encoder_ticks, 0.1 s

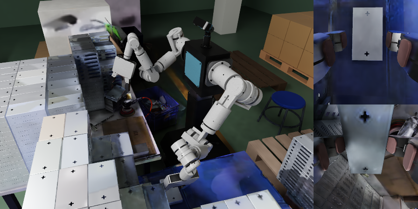R joints 157 -110 -87 -88 152 -136 -59, 538 -332 274, 30 -6 -95, -72 64 -27, 87. L joints -122 -87 61 -97 -16 138 109, 411 483 73, -1 -44 -90, -99 10 -4, 102. Camera 779 1245 1228, -28 -78 -56, -94 34 0
3837,800,1062,1051,3778,505,1373,87,657,1059,2744,948,1864,3616,3289,102

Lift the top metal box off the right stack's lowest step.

3833,797,1054,1046,3790,508,1350,75,662,1055,2745,944,1865,3616,3289,101
